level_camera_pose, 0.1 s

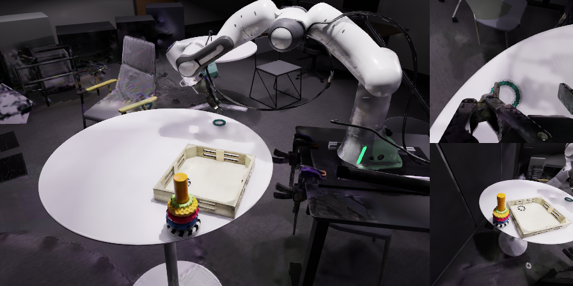R 19 640 1345, 59 81 3, 7 -1 -100, 78. Camera 741, 0 53 85, 100 0 0
R505660586559581503507499400078

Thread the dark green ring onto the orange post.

R504666593558581507513500401078
